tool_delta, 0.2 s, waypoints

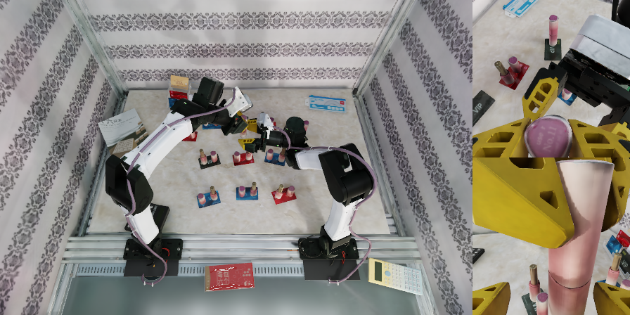R 11 761 530, -98 1 19, 19 0 98, 58. L 12 703 542, 70 64 30, 40 -1 -92, 24. Camera 957, -1 87 50, 100 2 0

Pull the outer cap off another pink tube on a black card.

R499511505498500499457 L499499501500499500476
